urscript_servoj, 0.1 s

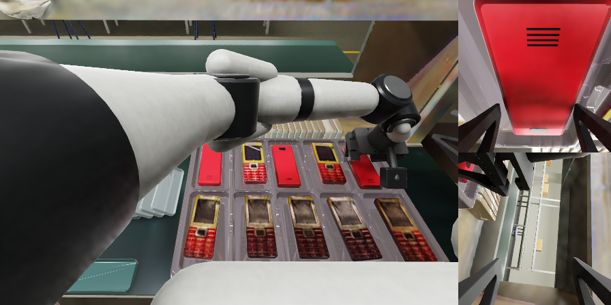R joints 19 58 45 -92 -36 -77 2, 442 -407 190, 72 69 -4, -7 12 99, 66. L joints -65 -21 -75 -64 -44 -11 -77, 454 -270 79, 30 -1 -95, 1 100 -1, 67. Torso joints 529. Base. Camera 63 61 500, 70 0 -72, 0 -100 0
servoj([0.3311, 1.0046, 0.7933, -1.5986, -0.6321, -1.3466, 0.0409]) # right
rq_move(68) # right
servoj([-1.1424, -0.3626, -1.3067, -1.1176, -0.7694, -0.1921, -1.3452]) # left
rq_move(66) # left
set_torso([0.529])
set_base([0.000, 0.000, 0.0000])

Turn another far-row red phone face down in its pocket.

rq_move(65) # right
servoj([-1.1457, -0.3626, -1.3066, -1.1190, -0.7690, -0.1921, -1.3479]) # left
rq_move(64) # left
set_base([0.000, 0.000, 0.0004])
